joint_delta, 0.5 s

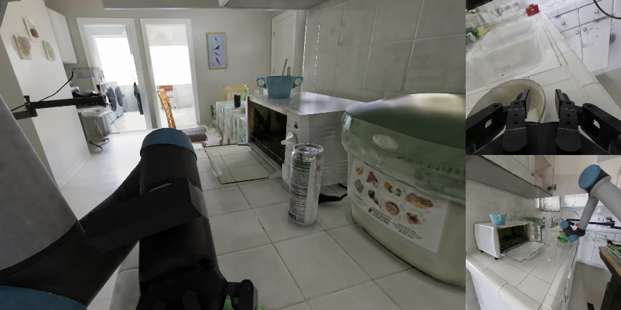R joints -217 -46 122 -210 -146 58, 409 -391 74, -17 -90 -40, -91 31 -28, 33. Camera 411 -460 305, 40 84 -37, 90 -44 -4

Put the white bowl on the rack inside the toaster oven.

R493513495485505491499
